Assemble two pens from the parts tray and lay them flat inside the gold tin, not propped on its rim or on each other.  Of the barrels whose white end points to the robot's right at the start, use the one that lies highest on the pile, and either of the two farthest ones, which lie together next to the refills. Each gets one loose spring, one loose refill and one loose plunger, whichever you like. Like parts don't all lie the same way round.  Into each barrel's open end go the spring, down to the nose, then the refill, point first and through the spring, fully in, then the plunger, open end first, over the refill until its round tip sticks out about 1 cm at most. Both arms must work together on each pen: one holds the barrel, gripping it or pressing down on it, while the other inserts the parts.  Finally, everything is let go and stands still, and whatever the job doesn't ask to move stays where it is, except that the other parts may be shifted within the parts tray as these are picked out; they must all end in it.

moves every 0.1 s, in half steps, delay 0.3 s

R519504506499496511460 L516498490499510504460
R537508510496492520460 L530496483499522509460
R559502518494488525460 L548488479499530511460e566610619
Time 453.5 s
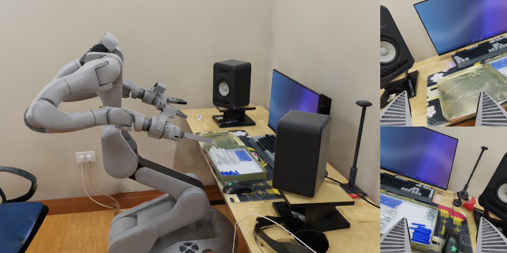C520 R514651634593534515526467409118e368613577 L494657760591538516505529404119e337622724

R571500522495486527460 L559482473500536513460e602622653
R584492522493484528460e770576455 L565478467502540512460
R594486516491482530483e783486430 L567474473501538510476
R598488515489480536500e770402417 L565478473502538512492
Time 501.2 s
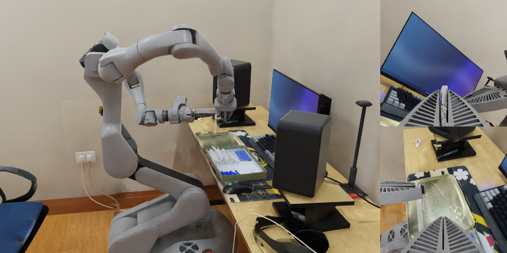C520 R544661714504585553600496499000e494558608 L531653732599491489486441420011e428623800

R530606477465484502500
R514608493484492501500
R500588494494498502500
R492562501
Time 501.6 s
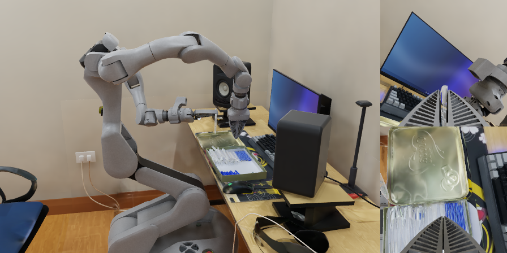C520 R555681707498598522599498514000e500567631 L531653732599491489486441420011e428623800

R496530501
R498510501
hold
hold
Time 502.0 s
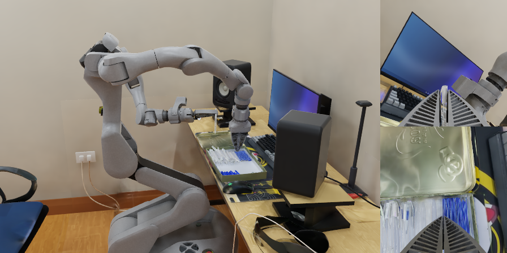C520 R555694706497598520599500515000e501578637 L531653732599491489486441420011e428623800

R503510501
R507520502
R503522501
R498518501
R496512501
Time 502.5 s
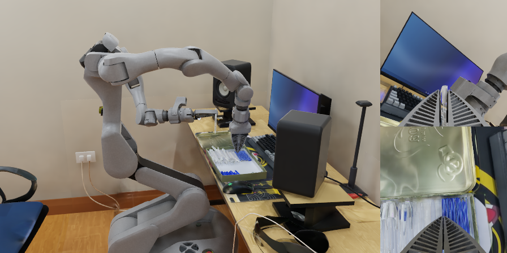C520 R557696706498598520599499515000e501580637 L531653732599491489486441420011e428623800

R496508499
R498504494
R500504487
R501502478
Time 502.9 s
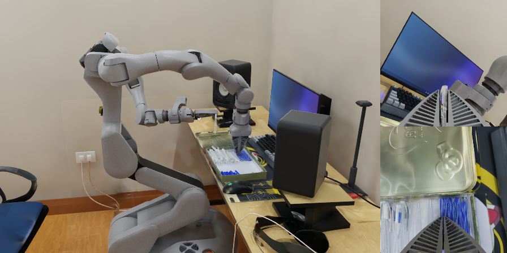C520 R556698706498598520599500515000e501582638 L531653732599491489486441420011e428623800

R505500471
R506500462
R509500459
R510500454
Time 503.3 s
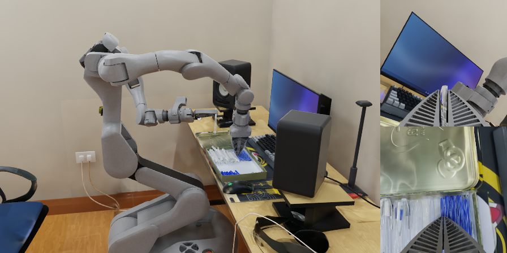C520 R556698704497598520599500515000e501582636 L531653732599491489486441420011e428623800

R509500452
R509500452
R509500452
R508500455
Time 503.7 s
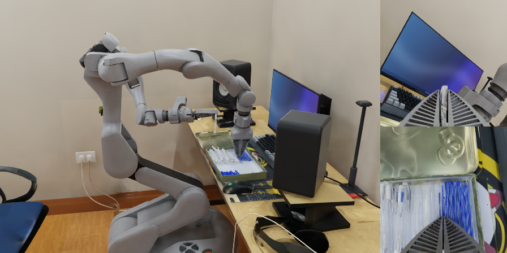C520 R557698696497598520599500515000e501579631 L531653732599491489486442420011e428623800

R506500458
R507500464
R506500468
R506500475
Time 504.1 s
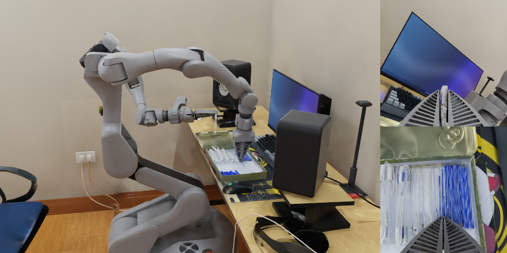C520 R558698689497598520599500515000e501578626 L531653732599491489486442420011e428623800

R505500479
R503480484
R502462487
R504464486489500499524
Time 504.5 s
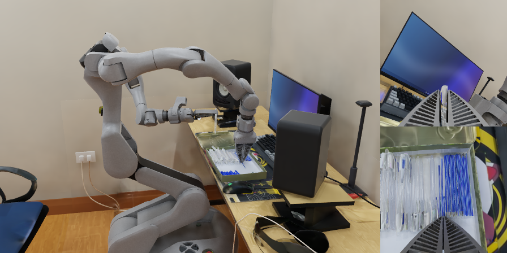C520 R559698684497598520599500515000e501576623 L531653732599491489486441420011e428623800

R504480480478500497524
R502492482473500496517
R502496482475500496500
R502504487484500497500
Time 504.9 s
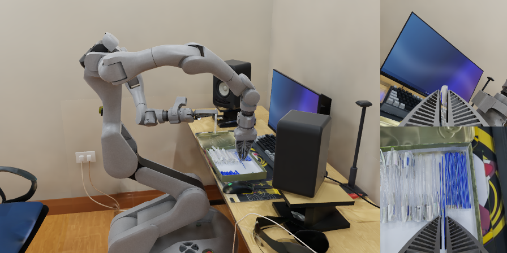C520 R559694681498599513599500515021e501573625 L531653732599491489486442420011e428623800

R499510492491500499500
R500508494
R497504497
R499502496
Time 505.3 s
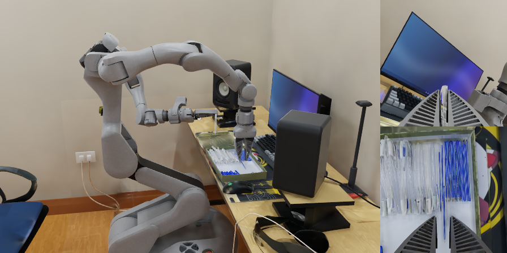C520 R560694679500600502599500515022e501572631 L531653732599491489486442420011e428623800

R498502494
R498502494
R499502496
hold
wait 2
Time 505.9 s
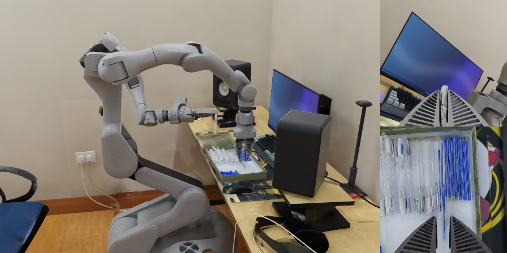C520 R559695679500600501599500515022e501573632 L531653732599491489486442420011e428623800

hold
R503510497498498501491
R509520495496498499491
R504520501497498499495
R498516505
R501510502
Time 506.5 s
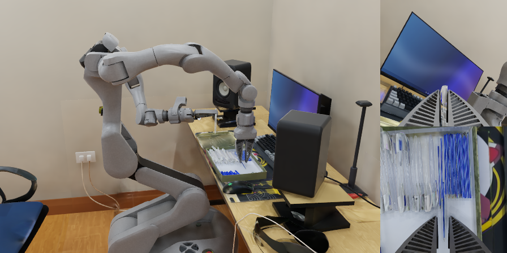C520 R561696678500600499599500515013e501574633 L531653732599491489486442420011e428623800

R501508502
R503506503
R503506503
R503504503
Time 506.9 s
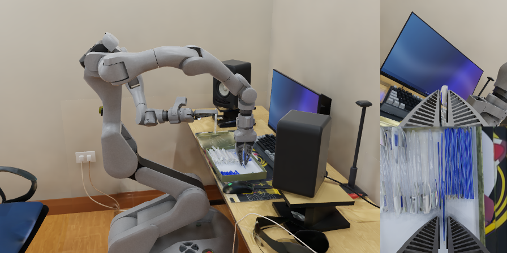C520 R560699678500600498599501516013e501577634 L531653732599491489486442420011e428623800

R501502504
R501504504502498499493
R501504504502498499493
R501504502
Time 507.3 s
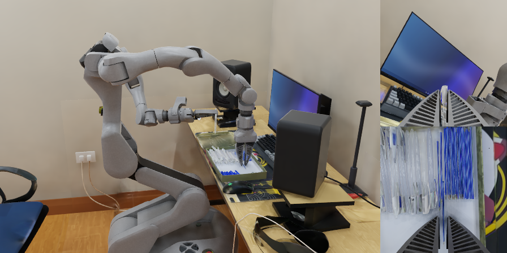C520 R560699678500600498599501516013e501577634 L531653732599491489486442420011e428623800

R505498502502500499505
R505496502502500499505
R505498502500500500505
R503498503
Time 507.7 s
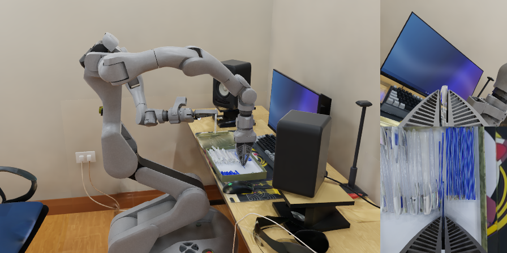C520 R560699678499600498599501516001e501577634 L531653732599491489486442420011e428623800

hold
hold
hold
R501494502506500500500
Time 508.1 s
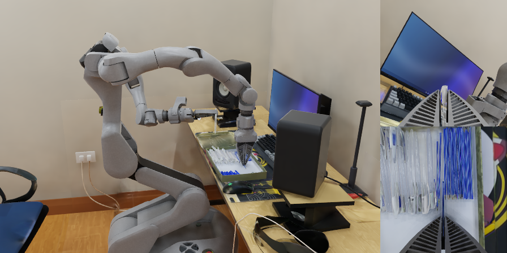C520 R560699678499600498599501516002e501577633 L531653732599491489486442420011e428623800

R501488502509500501500
R503482503511500501500
R503480508513500500500
R506486513508506499500
R508490516504512501500
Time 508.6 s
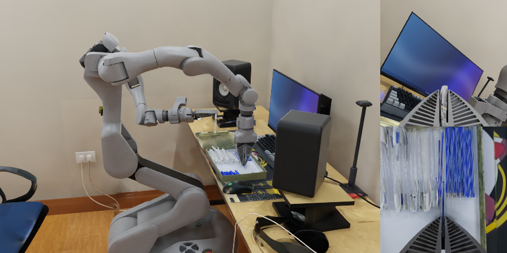C520 R560698677499600501599501517002e501576631 L531653732599491489486442420011e428623800

R510494524503522501500
R509498526503530501500
R510500528502532499500
R511502526502532499500
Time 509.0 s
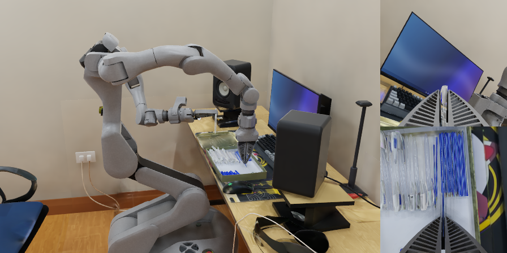C520 R562696678499600505600500509002e501576630 L531653732599491489486442420011e428623800

R507502521503522501500
R504502518501514502500
R497504516501508502500
R494508513
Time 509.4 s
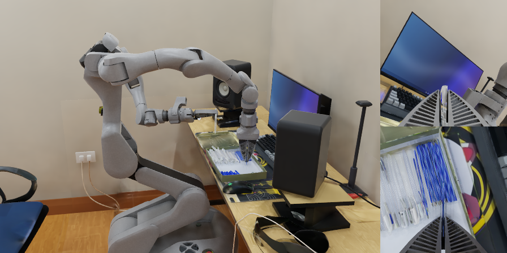C520 R565696682501600505599499489002e501580635 L531653732599491489486442420011e428623800

R495506510503502501511
R497502510503502501511
R497500510503502501507
R495500510
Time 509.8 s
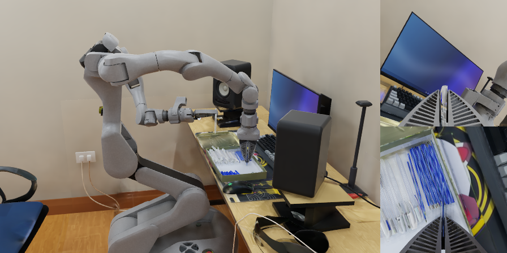C520 R565697682501600504599500486006e501582637 L531653732599491489486442420011e428623800

R495500510
R495498510
R496502508498500501500
R498506505496500501500
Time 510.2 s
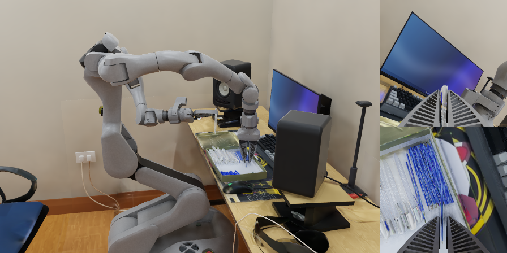C520 R566697683501600505599500486012e501583637 L531653732599491489486442420011e428623800

R499510503
R502510493
R503506490
R505502490
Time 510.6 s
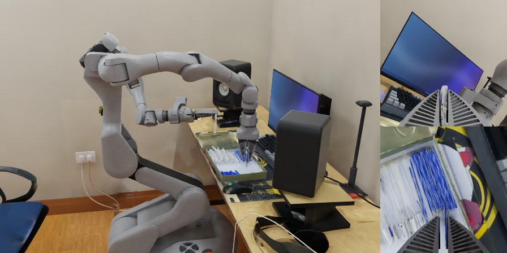C520 R565698685500600505599501485012e500585639 L531653732599491489486442420011e428623800

R505502490
R505502490
R505502490
R504500492
R501500496
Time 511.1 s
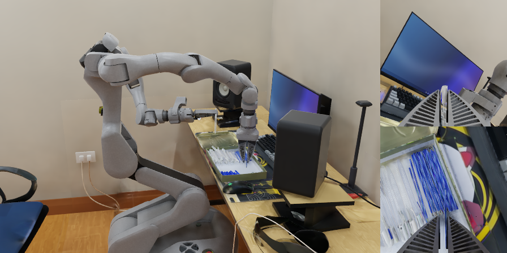C520 R565699685500600504599501485012e500586639 L531653732599491489486442420011e428623800

hold
hold
R504498499
R504498499
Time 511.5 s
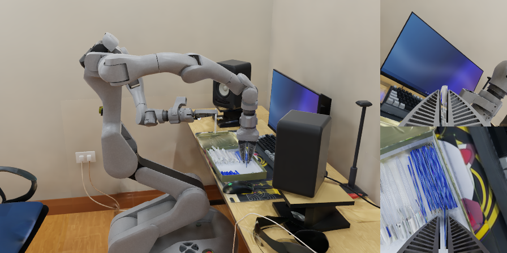C520 R564699684500600503599501485012e500586639 L531653732599491489486442420011e428623800

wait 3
R502500499
R502502499
hold
R494504502
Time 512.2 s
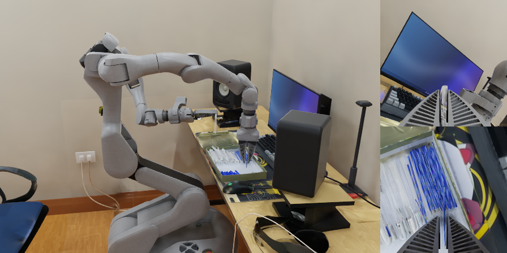C520 R565699684500600503599500485012e500586639 L531653732599491489486442420011e428623800

R496504501500500500488
R499502503500500500488
hold
hold
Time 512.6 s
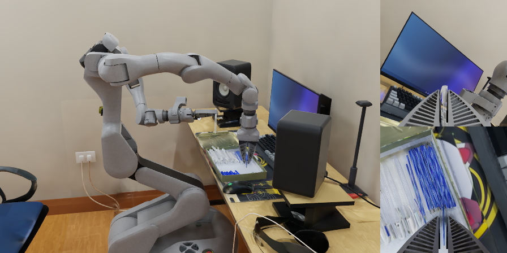C520 R565699684500600503599500486001e500586639 L531653732599491489486442420011e428623800

hold
hold
R498502501
hold
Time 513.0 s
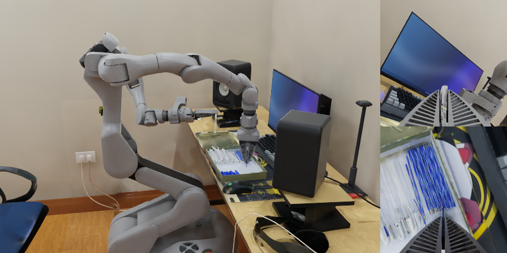C520 R565699684500600503599500485001e500585639 L531653732599491489486442420011e428623800

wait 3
R500488500
R500476500
R502444506
R499420511
R482400540518502496500
R467390562533502493500
R462382562539502491500
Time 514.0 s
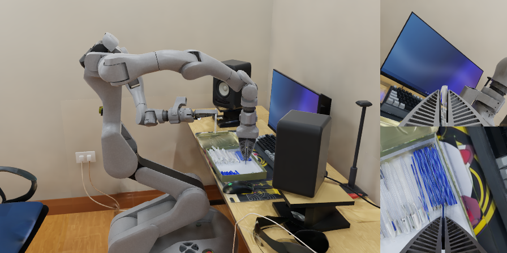C520 R564691684500600502599501486001e500577636 L531653732599491489486442420011e428623800

R460384569539504491500
R458386574540504493500
R458386574542502492500
R458386574541502490500
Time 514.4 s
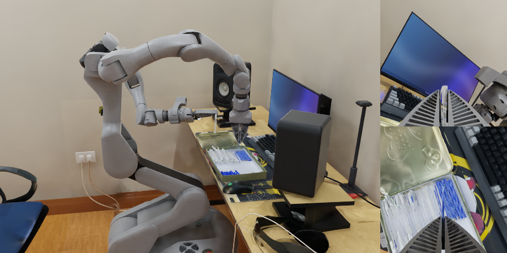C520 R554672697504596526599500484001e498560621 L531653732599491489486442420011e428623800

R457386576539504491500
R455386577540502493500
R454386575542502492500
R455388577541504490500
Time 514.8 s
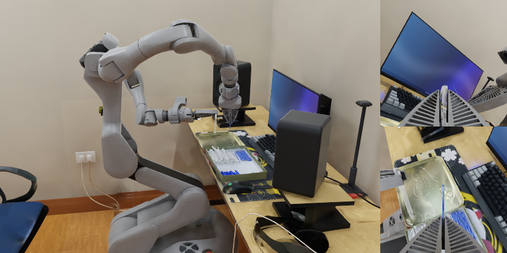C520 R544651711510586550598499482001e492552604 L531653732599491489486441420011e428623800

R453388578542504492500
R465424582534502495500
R478460584526502495500
R491510571514500497500
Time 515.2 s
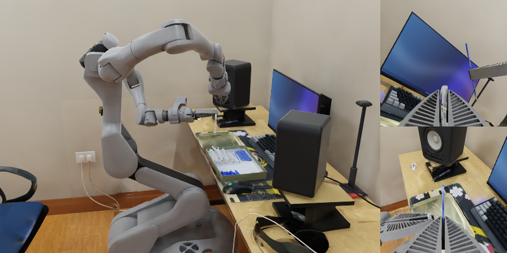C520 R534631726515568572598499480001e488553594 L531653732599491489486441420011e428623800

R499542559
R503540533
R499528511
R503510501
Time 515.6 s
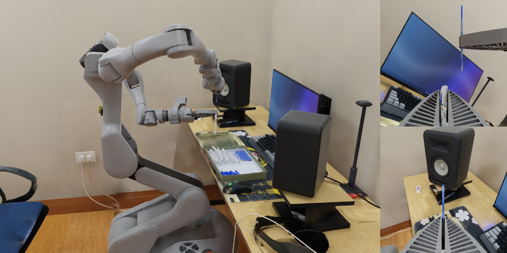C520 R532631739517560578598499479001e490556594 L531653732599491489486442420011e428623800

R503502501
R503498501
Re501510497
R503498501
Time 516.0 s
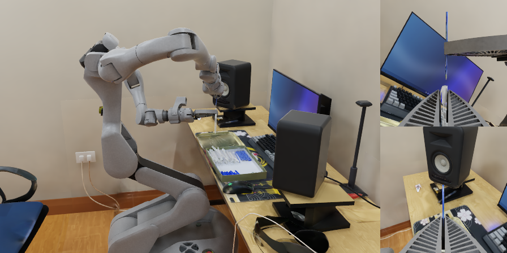C520 R532634741517559579598499480001e492559597 L531653732599491489486442420011e428623800

R504496501
R504496501
R502496499
R502498499
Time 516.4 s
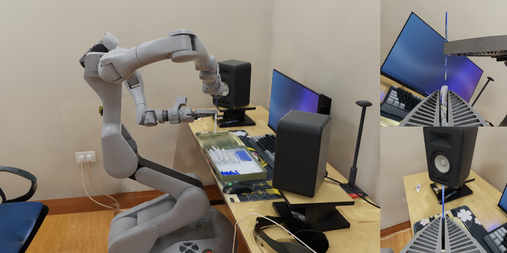C520 R532635741517559579598499480001e492560597 L531653732599491489486442420011e428623800

hold
hold
hold
hold
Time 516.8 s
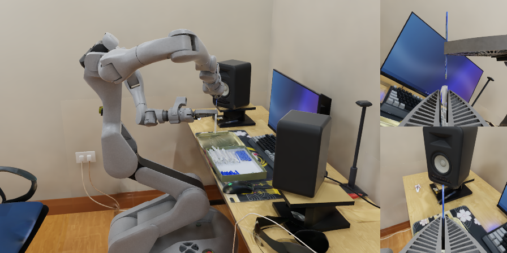C520 R532634741517559579598498480001e492560597 L531653732599491489486442420011e428623800

R499506498496500501500
R499514498494500502500
R496510499
R496506499
R495506498
R494508496
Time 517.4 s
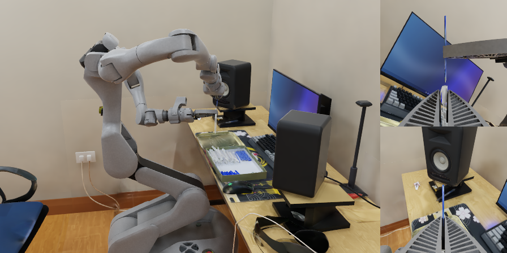C520 R533636740517561577598498480001e492560597 L531653732599491489486442420011e428623800

R495512493
R497516491
R495512493
R497506497
hold
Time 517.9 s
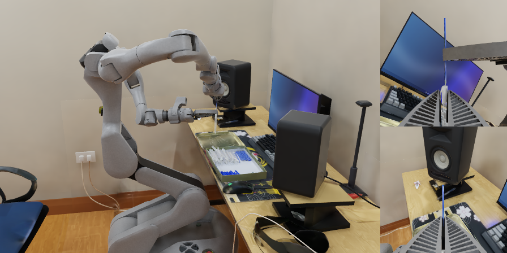C520 R532637739517561577598498480001e492560597 L531653732599491489486442420011e428623800

hold
hold
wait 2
R497516491
R496528482
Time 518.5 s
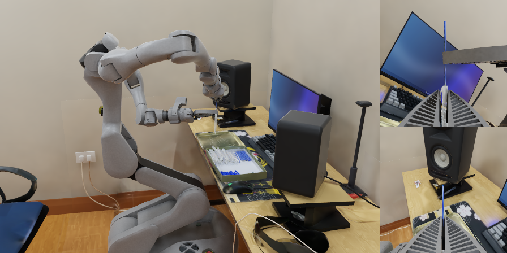C520 R532638739517561577598499480001e492561596 L531653732599491489486442420011e428623800

R495530479
R495528480
R497516491500500500516
R499506498500500500516
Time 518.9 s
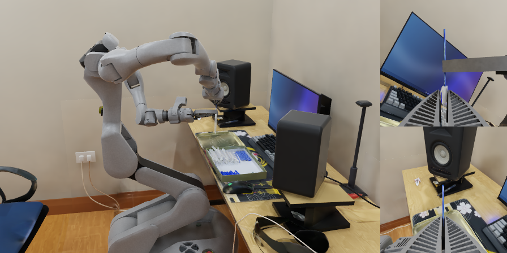C520 R531642736517561577598498480001e492563595 L531653732599491489486442420011e428623800

R498500501500500500512
hold
hold
hold
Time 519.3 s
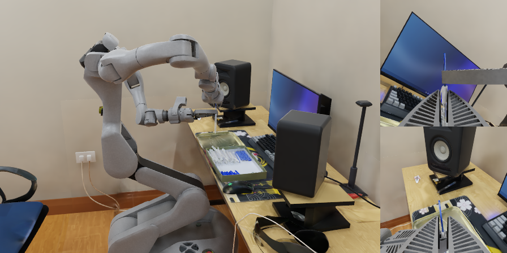C520 R531644734517561577598498480015e491564593 L531653732599491489486442420011e428623800

hold
R497478473
R492456448
R509486415483490500500
R523526395467482497500
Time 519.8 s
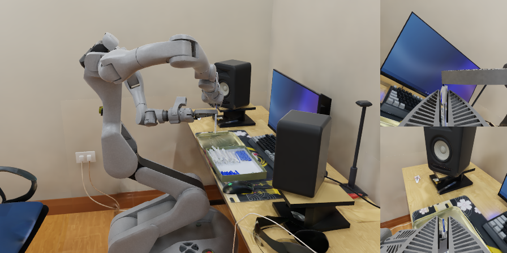C520 R530643733517561577598499480015e490563592 L531653732599491489486442420011e428623800

R539552385460480495500
R536560390459478497500
R536566390459478497500
R536566390459478497500
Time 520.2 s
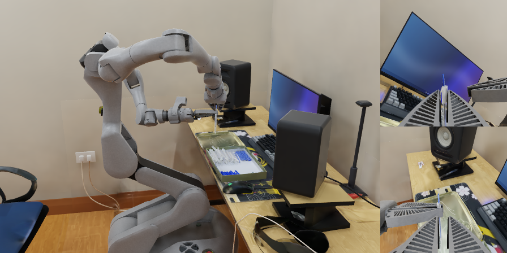C520 R533647714509574567600495491015e486558589 L531653732599491489486442420011e428623800

R534566391459478497500
R535566393459476497500
R532570391459476497500
R529570395459476497500
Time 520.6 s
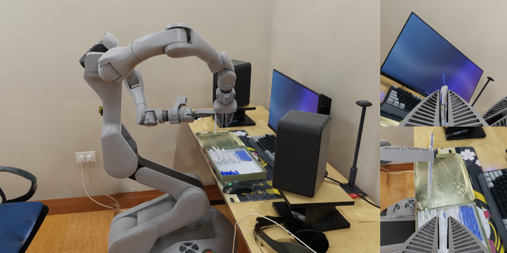C520 R540660692502590543599493509015e489554595 L531653732599491489486441420011e428623800

R527570402460476499500
R526574404458476500500
R517584433472484499500
R507592464487492500500
